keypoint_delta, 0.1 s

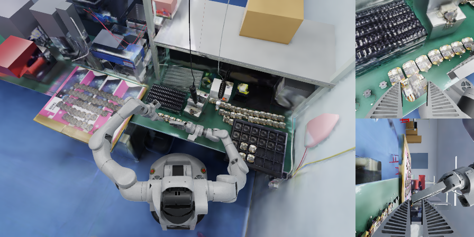R -53 1291 625, -96 1 30, -1 -100 0, 24. L -141 1293 676, 33 91 25, 68 -4 -73, 56. Camera 1406, 0 89 46, 100 1 0

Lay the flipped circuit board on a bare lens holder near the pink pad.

R500500500500504500500495500 L505500507488506514483504493
